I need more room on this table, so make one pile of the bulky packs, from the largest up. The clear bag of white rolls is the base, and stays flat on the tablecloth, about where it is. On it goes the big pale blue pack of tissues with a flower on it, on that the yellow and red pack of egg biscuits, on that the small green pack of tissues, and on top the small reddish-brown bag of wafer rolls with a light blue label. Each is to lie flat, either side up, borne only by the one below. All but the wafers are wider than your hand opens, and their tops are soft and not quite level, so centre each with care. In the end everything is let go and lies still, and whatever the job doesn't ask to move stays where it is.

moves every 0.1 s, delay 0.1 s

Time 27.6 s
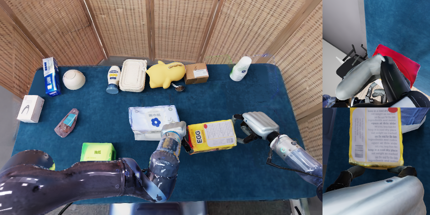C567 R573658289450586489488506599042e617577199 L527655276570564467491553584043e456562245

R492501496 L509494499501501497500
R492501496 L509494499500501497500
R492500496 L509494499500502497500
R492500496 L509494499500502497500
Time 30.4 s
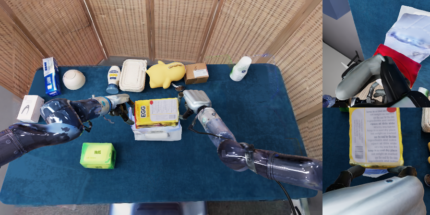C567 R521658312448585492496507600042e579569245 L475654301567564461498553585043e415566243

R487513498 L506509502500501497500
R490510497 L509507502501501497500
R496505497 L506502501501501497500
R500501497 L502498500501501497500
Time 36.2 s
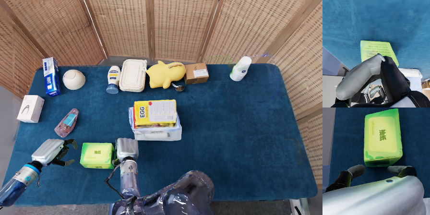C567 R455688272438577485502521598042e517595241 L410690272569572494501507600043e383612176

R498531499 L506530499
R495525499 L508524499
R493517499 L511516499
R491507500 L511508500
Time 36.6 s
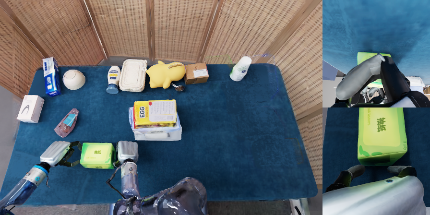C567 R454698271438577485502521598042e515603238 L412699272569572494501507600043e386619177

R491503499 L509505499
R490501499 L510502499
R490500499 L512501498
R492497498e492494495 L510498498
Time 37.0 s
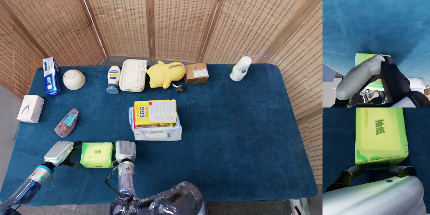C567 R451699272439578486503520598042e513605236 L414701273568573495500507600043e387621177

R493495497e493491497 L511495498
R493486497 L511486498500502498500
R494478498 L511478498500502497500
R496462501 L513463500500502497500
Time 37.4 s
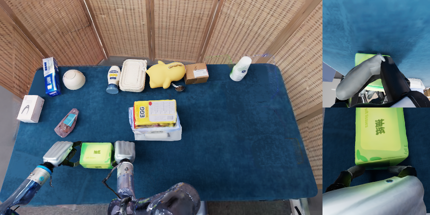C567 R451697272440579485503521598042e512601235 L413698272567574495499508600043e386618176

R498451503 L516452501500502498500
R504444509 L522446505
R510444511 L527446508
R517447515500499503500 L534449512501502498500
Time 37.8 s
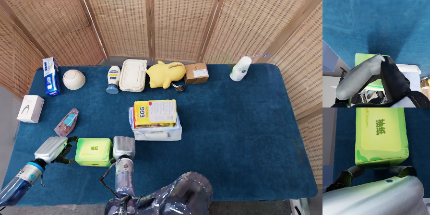C567 R454679273440579485503521598042e517586240 L417680274567574495499508600043e381604177

R520450517500498503500 L538452514501501498500
R522452518500498503500 L540453514
R522453518500498503500e545468508 L540453514500501498500
R522455516499498502500e545471504 L540455514e502457537
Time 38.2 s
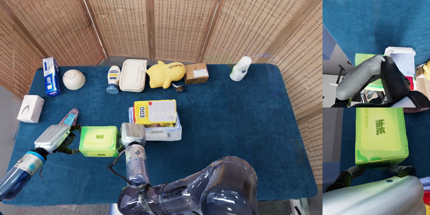C567 R466660281441579484501520598042e531570245 L428662281568573497497507600043e378590186

R520456515499498503500 L538457513500501499500e507455537
R512465510499498504500 L531468508
R506474506499498503500 L525477504
R498486500499498503500 L517488500
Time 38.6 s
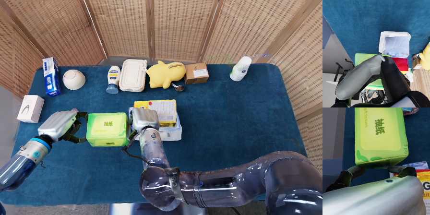C567 R476646288441579484501521598042e546560246 L438647287568573499495507600043e380576198

R493493497500498503500 L512495497
R491497495500498502500 L510498496
R491496497500498502500 L510498496
R491496497500498503500 L510498496500502498500
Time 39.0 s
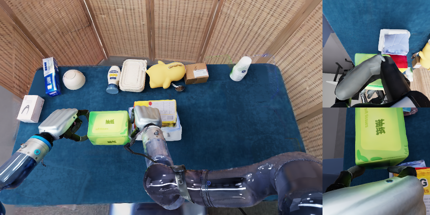C567 R477644289441579484501521598042e548558245 L439645288568574499495506600043e380573200

R491496497500498503500 L510498496500502498500
R491496497500498502500 L510498496499502498500
R491496496 L510498496499502498500
R491496496499498502500 L510498496500503498500
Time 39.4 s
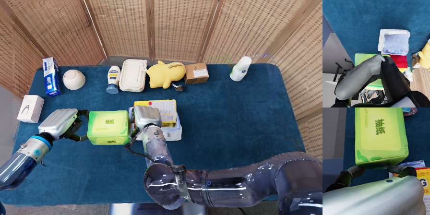C567 R477644289440579484501521598042e548559245 L439645288567574499495506600043e380573200

R491497496499498502500 L510499496500503498500
R491496497500498503500 L510499496499502498500
R491496497500498503500 L510498496499502498500
R491496497500498502500 L510498496499502498500
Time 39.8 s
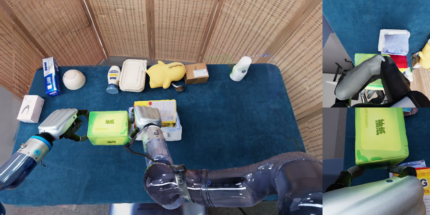C567 R477644289440579483501521598042e548558245 L439645288567574499495506600043e380573200

R492496497 L511498496500503498500
R492496497 L511499496500503498500
R491496496500498502500 L510499496499502497500
R491496496500498502500 L510499496499502497500
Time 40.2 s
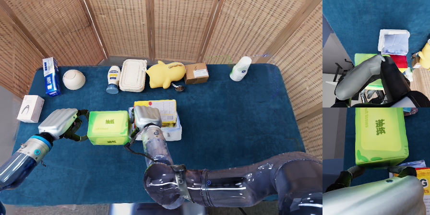C567 R477644289441579483501521598042e548558245 L439645288567574499495506600043e380573200

R491496497500498502500 L510498496499503498500
R491496497500498503500 L510498496500503498500
R492496497500498503500 L511499496500502498500
R492496497 L511499496499502498500
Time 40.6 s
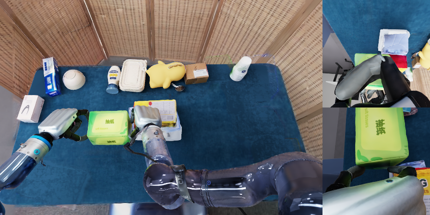C567 R477644289440579484501521598042e548558245 L439645288567574499495506600043e380573200

R491496496 L510498496499503498500
R491496496 L510498496500503498500
R491496497 L510499496500502498500
R491496497 L510499496499502498500
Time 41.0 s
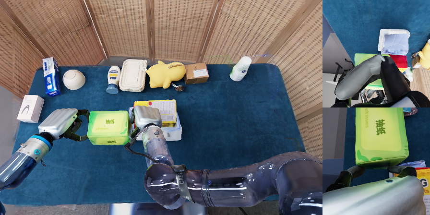C567 R477644289440578483501521598042e548559245 L439645288568574499495506600043e380573200

R491496497 L510498496499503498500
R501496502500498502500 L519498501500502498500
R510495508500497502500 L529498506
R525495517500497502500 L543497513499501498500
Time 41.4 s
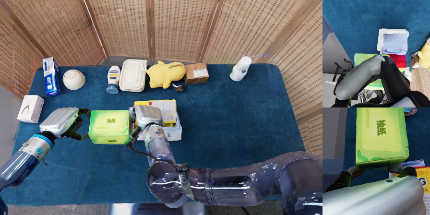C567 R479644290440578483500521598042e551558245 L441645290567574500494506600043e381574203

R534495523500496502500 L552497518
R540495526500496502500 L558497521500501497500
R541495526500496502500 L559498522500500498500
R537495524499497502500 L555498520e538506550
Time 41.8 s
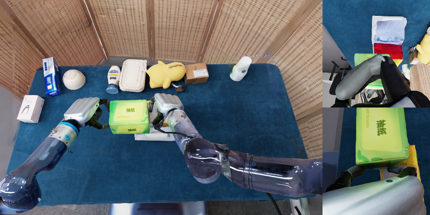C567 R496643301441579481497521598042e566557244 L458644299568573501492506600043e388578222

R532495521499497503500 L550498518499500498500e538503541
R522497514499497504500 L540499513
R516498510499497503500 L534500509
R507504505499497502500 L525506505
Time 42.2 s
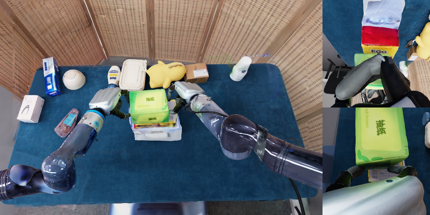C567 R512642310442579480495521598042e576557241 L474644308568573502490507599043e401581238

R501509502499498503500 L519511503
R495512498499498503500 L513512499
R492509497 L509509498
R497504497 L501504497
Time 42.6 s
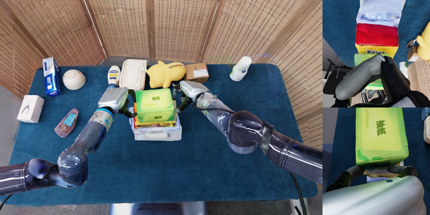C567 R516647313441578480495521598042e578560241 L478648310568573502490507599043e405584241

R503500497 L495501497
R510496498 L488497496
R518493501 L482494498
R514496501 L487496500
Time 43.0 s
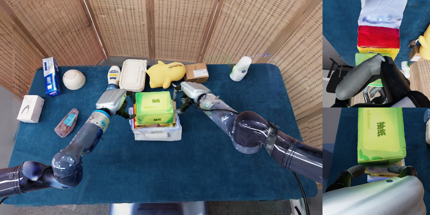C567 R517646312440577478491521597042e581560240 L475648308570572500492507599043e402584239

R506499500 L495499500
hold
hold
hold
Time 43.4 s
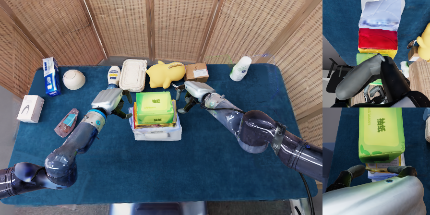C567 R520646312440577478492522597042e582559239 L473647308570572500492507599043e400583237

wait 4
R503500500 L491504500500497501540
R506500499 L482509500500494502540
R510499499 L468516501499491503540
R512499498 L460523501498489503524
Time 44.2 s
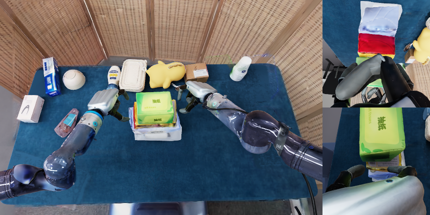C567 R521645312440577478492522597042e583559238 L468649309568573504487507599079e399584236

R514498498 L453526502498487504511
R514499498 L451527501498487504500
R514498498 L450526502499487504500
R515499497 L449527502499487504500
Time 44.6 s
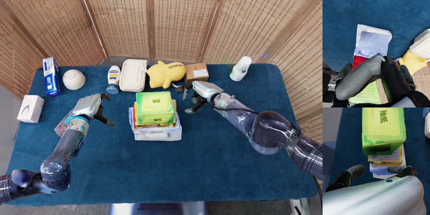C567 R526644311439577478492521597042e585558236 L449659309563576514469508595094e395589233

R515499497 L450527501498487504500
R515499497 L450527501498486504500
R515498498 L451526502499486504500
R515498498 L450527501498486504500
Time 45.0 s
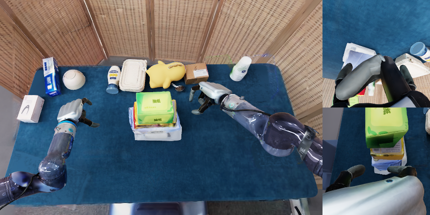C567 R532644310440577478492522597042e588556233 L429669309555580524452508587094e392594229

R515498498 L450527501498487504500e500510498
R515499498 L451527501498487504500
R515499498 L451527500498487505500
R515498498 L452527501499487504500
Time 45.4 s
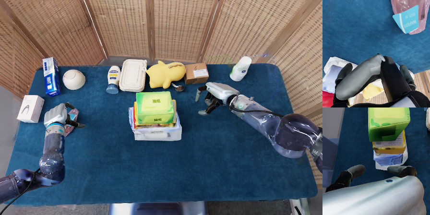C567 R538643309439576478492522597042e590555230 L409679310545583532435506576094e392599228

R515498499 L454526501499488504500
R514498499 L456525500498488504500
R511499499 L467520500498491502500
R509499499 L477515500499493501500
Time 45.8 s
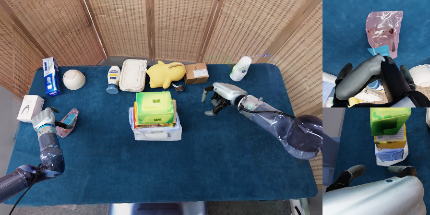C567 R543642308439576478492522597042e591554228 L390689310535586537423504563094e393605228

R505500500 L490508501500497501500
R503500501 L498504500
L502501500
hold
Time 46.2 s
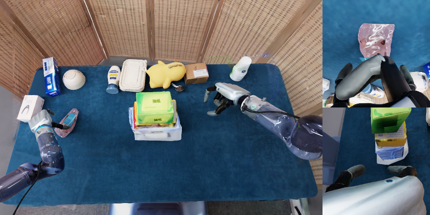C567 R545642308439576478492522597042e591553228 L385692310532587538420503560094e394607228

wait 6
L500508501
L500515501
L501523500
L501525500
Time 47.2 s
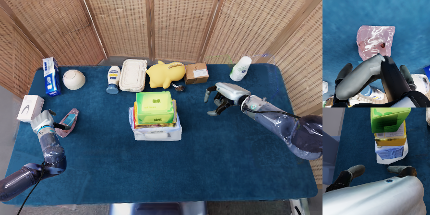C567 R545642308440577478492522597042e591553228 L385696310532587539420503560094e396610229

L501524499
L501520500
L501516500
L501513500
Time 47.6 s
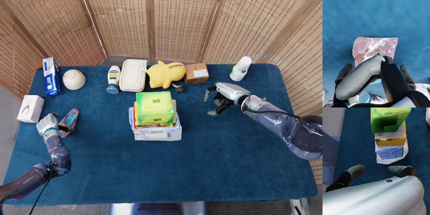C567 R545642308440577478492522597042e591553228 L385704310532587538420503560094e399616229

L500507500
L500502500
hold
hold
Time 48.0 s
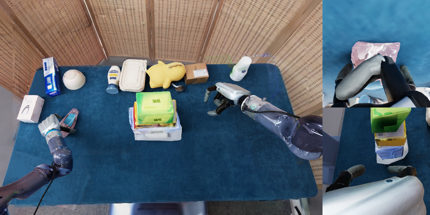C567 R545642308440577478492522597042e591553228 L385707310532587538420503560094e400618229

L500500501500500500460
L500500501500500500460
L500500500500500500460
L499500500500500500460
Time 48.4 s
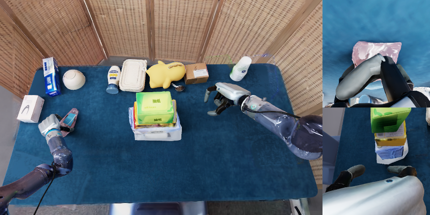C567 R545642308440577478492522597042e591553228 L385707310532587538420503560071e401618229

L499500500500500500460
L500500500500500500460
L500490500
L499480500
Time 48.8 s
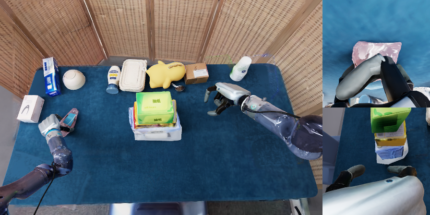C567 R545642308440577478492522597042e591553228 L386707310532587538420503560071e400617229

L506471500501501500490
L514468499503502500490
L526462499504505500490
L530457499504506501490
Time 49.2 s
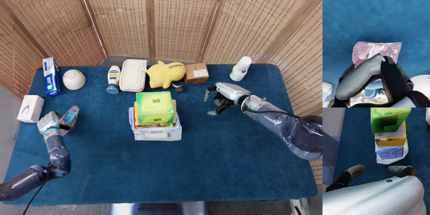C567 R545642308440577478492522597042e591553228 L392696310534586538423503563071e396611229

L532454500504506501490
L534455501504506500490
L534455501504506500490
L534456500504506501490
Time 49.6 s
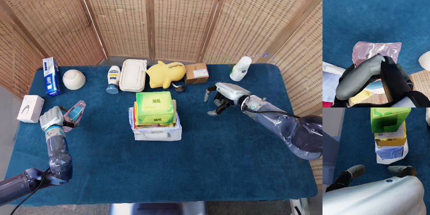C567 R545642308440577478492522597042e591553228 L406679309537584539429499570071e394602230

L536456500504507501490
L537457500503508501490
L537457501503508501490
L538458501502508501490
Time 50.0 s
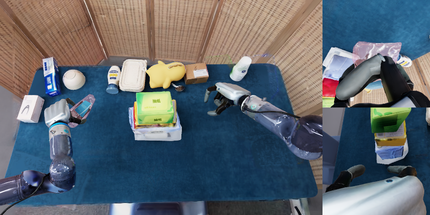C567 R545642308440577478492522597042e591553228 L421662309540583538437495577071e396594234

L539460500502508501490
L541460500502508501490
L542463500501509501490
L544464500501510501490
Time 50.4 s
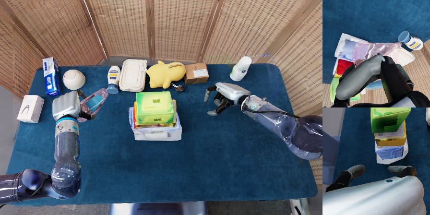C567 R545642308440577478492522597042e591553228 L437646309543583534447493584071e401586239

L546468500500510501490
L548470500499510501490
L551474500498511500490
L552479500498511500490
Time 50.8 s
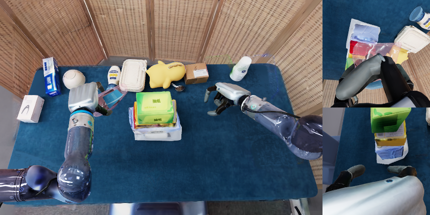C567 R545642308440577478492522597042e591553228 L456634309546585526460494592071e410578244

L554486500497512500490
L556491500496513500490
L555499499495512500490
L553504499495511500490
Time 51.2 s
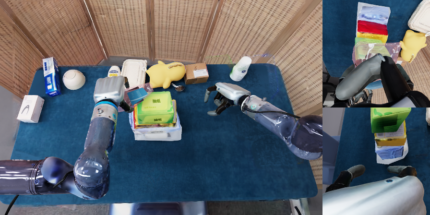C567 R545642308440577478492522597042e591553228 L478629310548587514477498597071e420575248

L541507499495508500490
L529507500496506499490
L513504500498503499490
L505501499
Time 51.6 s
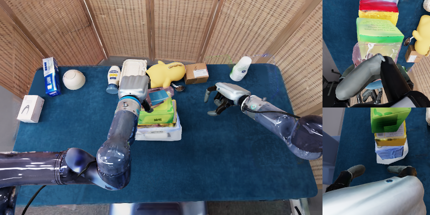C567 R545642308440577478492522597042e591553228 L492631310550587503487503599071e429576251

hold
hold
L500506500
L500511500
L500514500
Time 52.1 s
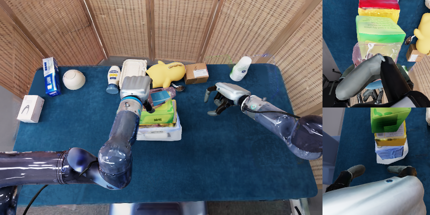C567 R545642308440577478492522597042e591553228 L493633310550586503488504599071e429577251

L500514500
L500512500
L499510499
L500505500
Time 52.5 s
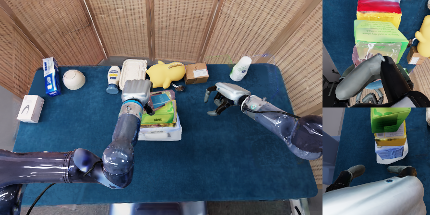C567 R545642308440577478492522597042e591553228 L493638310550587503488504599071e429580251

L500503500
hold
hold
hold
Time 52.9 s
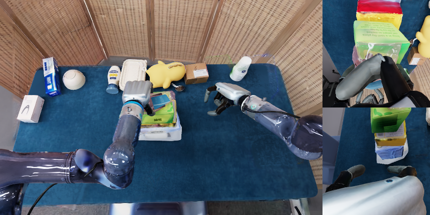C567 R545642308440577478492522597042e591553228 L493638310550587503488504599071e429580251

hold
L499500500500500500536
L499500500500500500536
L500500500500500500523
L500500500500500500506
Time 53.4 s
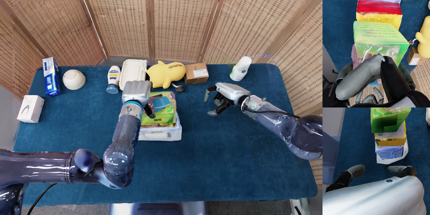C567 R545642308440577478492522597042e591553228 L493639310550587503488504599093e429580251

hold
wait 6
L498492500
L495484500
L489471500
